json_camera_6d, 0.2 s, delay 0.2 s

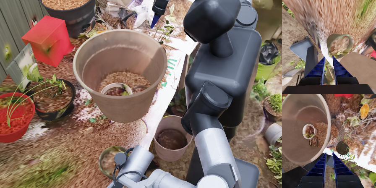R 49 -306 1404, -39 72 57, 10 -58 81, 22. L -50 291 1205, -15 28 95, -73 -68 9, 27. Camera 1269, -1 -60 -80
{"right": {"position": [0.049, -0.306, 1.404], "rotation": [-0.914, -0.375, -0.157, 0.099, -0.580, 0.809], "gripper": 0.022}, "left": {"position": [-0.050, 0.291, 1.205], "rotation": [-0.670, 0.677, -0.304, -0.728, -0.680, 0.089], "gripper": 0.027}}

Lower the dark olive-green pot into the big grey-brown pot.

{"right": {"position": [0.049, -0.306, 1.404], "rotation": [-0.914, -0.375, -0.157, 0.099, -0.581, 0.808], "gripper": 0.022}, "left": {"position": [-0.051, 0.294, 1.210], "rotation": [-0.664, 0.681, -0.307, -0.733, -0.675, 0.085], "gripper": 0.027}}
